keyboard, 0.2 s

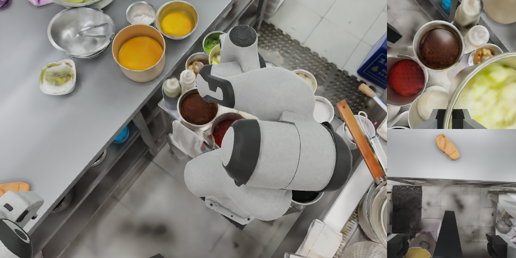R -441 949 20, 1 100 1, 59 -1 81, 78. L 120 1076 512, -2 100 8, -17 -8 98, 3. Camera 1306, 0 96 29, 100 0 0

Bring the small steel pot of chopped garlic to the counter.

L> a15 s2 e1 x3
